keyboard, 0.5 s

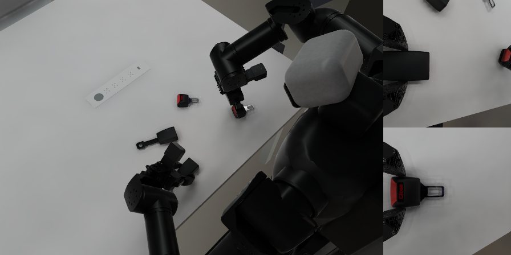R 180 1196 809, 23 97 8, 31 0 -95, 50. L -19 1194 550, 45 74 50, 73 1 -68, 49. Camera 1216, 0 85 52, 100 0 0

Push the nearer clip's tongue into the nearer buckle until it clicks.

R> a4 r8 s4 k2 e7 j7 x41 L> r2 q2 x44
